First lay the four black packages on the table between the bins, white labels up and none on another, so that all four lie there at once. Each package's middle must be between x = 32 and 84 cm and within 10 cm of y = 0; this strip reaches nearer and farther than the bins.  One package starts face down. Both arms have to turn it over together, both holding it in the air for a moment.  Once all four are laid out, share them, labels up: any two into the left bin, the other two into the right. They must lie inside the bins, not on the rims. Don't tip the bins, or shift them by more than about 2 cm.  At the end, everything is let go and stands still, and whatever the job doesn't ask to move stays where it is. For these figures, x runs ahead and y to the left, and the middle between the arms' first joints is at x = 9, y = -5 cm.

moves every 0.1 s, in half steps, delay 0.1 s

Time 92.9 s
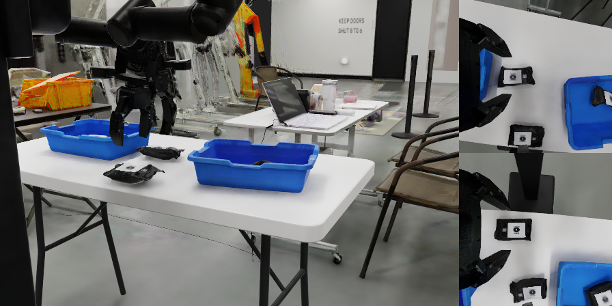C514 R437570548487599506542500591102e495483495 L449569607513599495466500406095e374483574

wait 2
R500516500 L498518500
R502534500 L496534498
R504556496 L495556492498498500500
R504564496 L499562492
R504554494 L497552492498496500500
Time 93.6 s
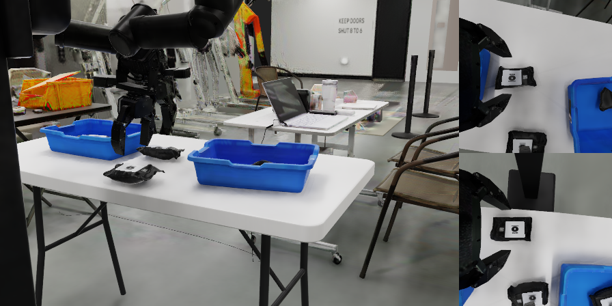C514 R437577548487599506541500591102e494484494 L448576608513599496467501406095e375484572

R502542498 L500542494
R500536500 L502536494
R498532498 L502532494
R500526498 L502526494e518492499
R498520500 L504520494e516490501
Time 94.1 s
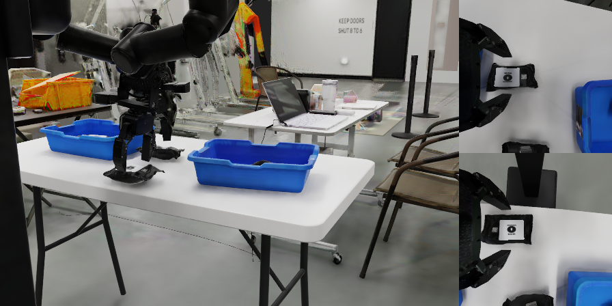C514 R438587547487599506541500591102e491487493 L448586607513599495469500405095e380485568

R500518500 L500514502
R498516500 L504512500
R500516500 L504514496
R500516502 L504514496
R500512500 L504512496
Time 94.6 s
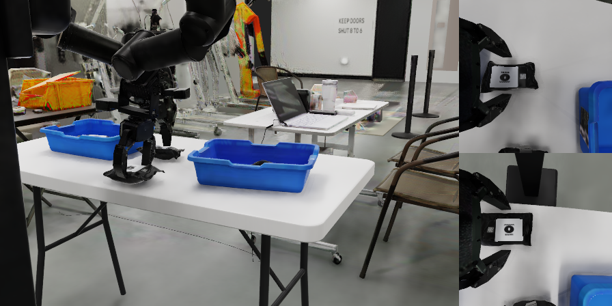C514 R438591547487599506541500591102e490488492 L447590608513599496469500405095e383484568

R498506500500500500460 L504504498500500500460
R498502500500500500460 L506498498500500500460
R498502502500500500461 L506498498500502500460
R500502502500500500477 L506500494498502500476
R500500500500500500479 L504502494498502500477
